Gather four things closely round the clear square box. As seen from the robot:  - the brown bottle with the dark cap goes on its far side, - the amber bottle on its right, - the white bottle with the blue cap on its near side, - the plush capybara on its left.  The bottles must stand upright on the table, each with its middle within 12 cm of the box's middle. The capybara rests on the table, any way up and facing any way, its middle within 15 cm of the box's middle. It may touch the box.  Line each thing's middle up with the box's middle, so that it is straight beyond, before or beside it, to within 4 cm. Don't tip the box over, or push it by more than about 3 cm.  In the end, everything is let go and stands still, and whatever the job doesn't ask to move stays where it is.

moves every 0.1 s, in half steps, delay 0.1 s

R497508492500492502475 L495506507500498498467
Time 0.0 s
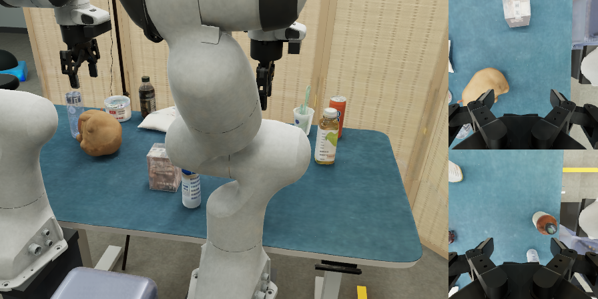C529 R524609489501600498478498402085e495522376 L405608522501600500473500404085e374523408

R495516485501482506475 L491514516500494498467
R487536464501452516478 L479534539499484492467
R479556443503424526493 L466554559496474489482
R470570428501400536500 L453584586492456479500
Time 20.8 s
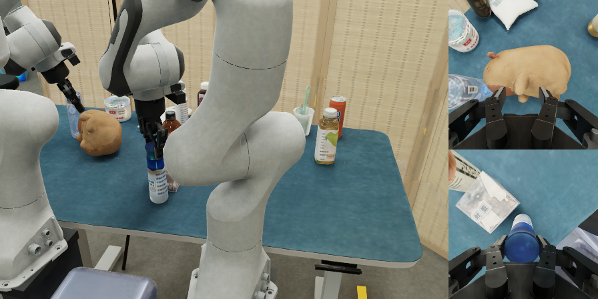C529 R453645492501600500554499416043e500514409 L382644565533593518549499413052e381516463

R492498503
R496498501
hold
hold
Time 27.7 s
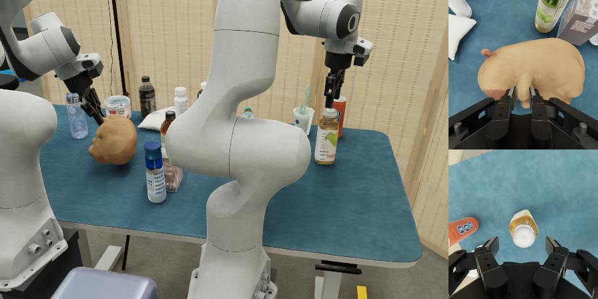C529 R582633546500600500453500412070e521528452 L407647545535594501508498400021e382515454

L568510382503544495490
L546526410503534495490
L522536441503520495490
L510538466503510495490
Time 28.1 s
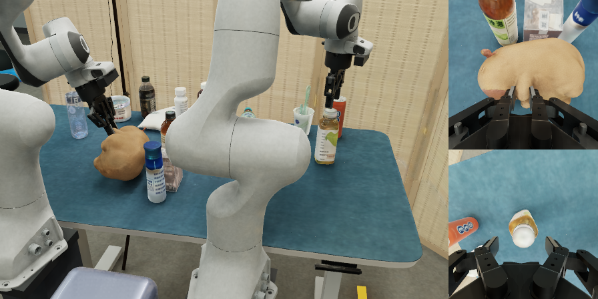C529 R582633546500600500453500412070e521528452 L418649529535593493486498401021e381514445

L505534481503504495490
L502530489
L501522494
L499516494
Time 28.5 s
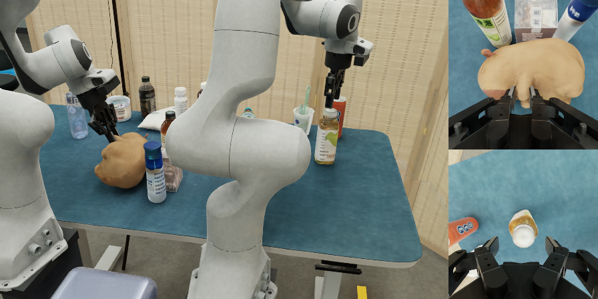C529 R582633546500600500453500412070e521528452 L419653526536593493484499401021e381514447

L499510494
L501508494
L501508494
L501508494
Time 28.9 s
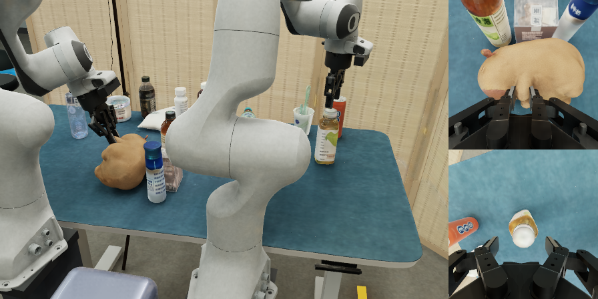C529 R582633546500600500453500412070e521528452 L419653526536593494484499401021e382514448

L499508494
L499506494
L499506494
L499506494
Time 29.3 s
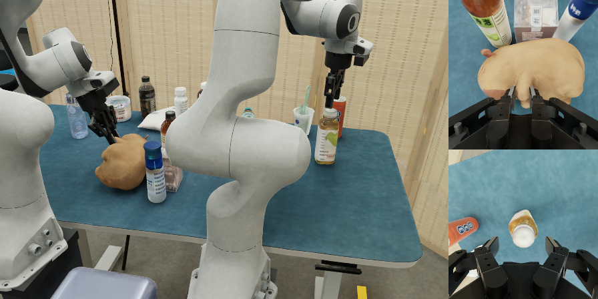C529 R582633546500600500453500412070e521528452 L419654526538593494483500401021e382514448

L499504494
L499504494
L499504496
L499504496
L499504496
L499504496
L499504496
L499504496
L499504496
L499504496
R500512498 L499504496498502502517
R497524496 L499506496498502502517
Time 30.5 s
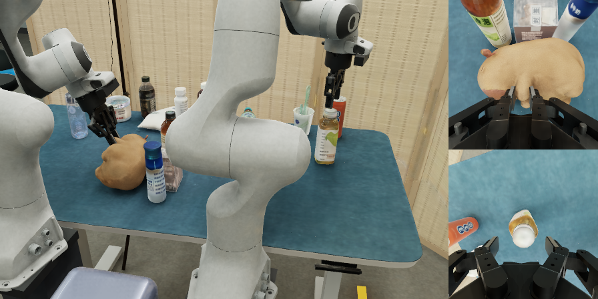C529 R582633546500600500453500412070e521528452 L419654526537593494483501401021e382514448

R498540498 L501490496498502500517
R498552502 L500470498500502500510
R501558508 L500422502
R503562514 L501374506
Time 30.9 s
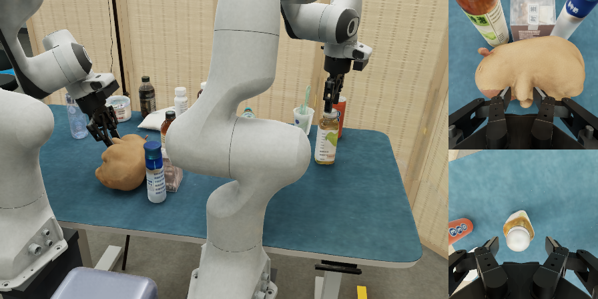C529 R581636544499600498453498412070e521528452 L418655525537593493482499402037e381514447

R503554518502498498460 L502332510502496500518
R504544522504498499460 L497304515508494497518
R504532522504498499460 L488326514510494498518
R504522522504500499460 L484358511510494500506
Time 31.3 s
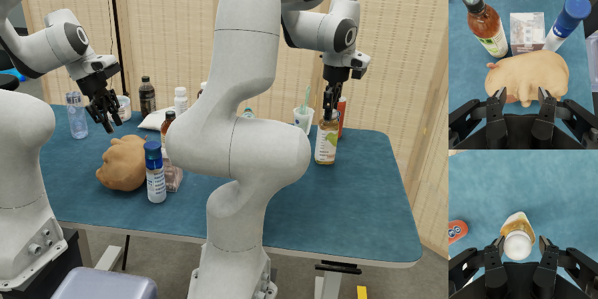C529 R581642543500600499454498411038e522529454 L421636525538592489480497402055e377515435

R503520518502500500462 L479408506507494503500
R503518518502500500462 L479444506505494505500
R503508518502500500462 L479464508503494506500
R503498518 L479470510503494506500
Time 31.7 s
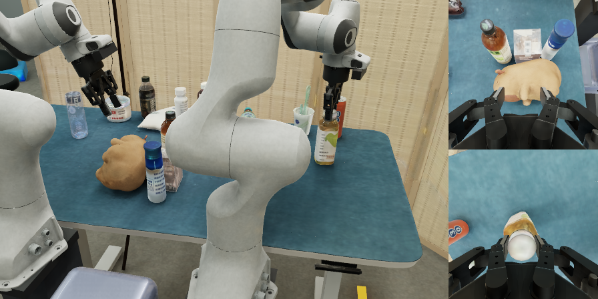C529 R581642543500600499454498411038e522529454 L421628524539592491480499402055e374517425

R503478518 L479470510503494506500
R503458518 L479470510503494506500
R503448518 L483470509503494506500
R503440516 L489472506504496501500
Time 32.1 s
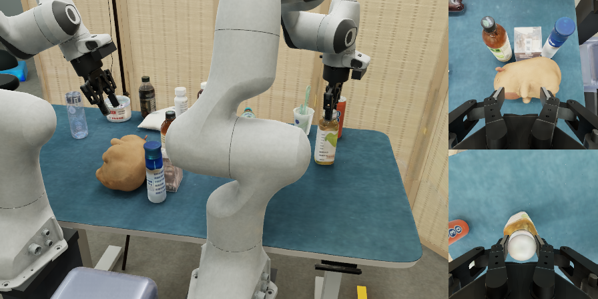C529 R581641544499600498454498411038e522529454 L419627525537593492482498402055e374517424

R505446513 L494480503
R504454511 L498492498
R504464509
R504470509 L501506496
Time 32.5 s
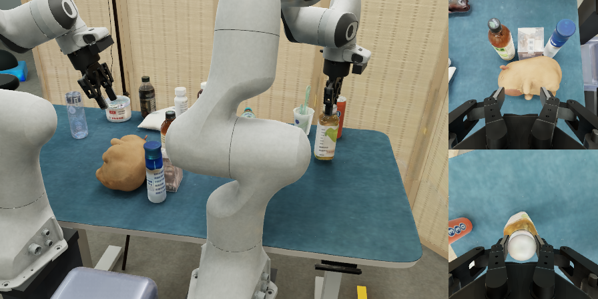C529 R581638544499600499454499411038e521528453 L418623526537593494483501401055e374517422

R506472509 L501510496
R506472509 L501508496
R505474507 L502506500
R505480505
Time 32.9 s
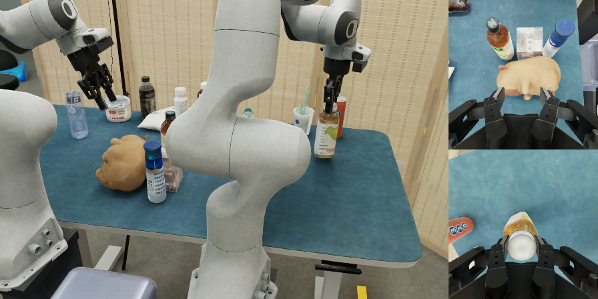C529 R581636545499600499454499411038e521528453 L418624525537593493483500401055e374518422

R504490501 L503502504
L503500504
R503504495 L503500504
R501506496 L503500504
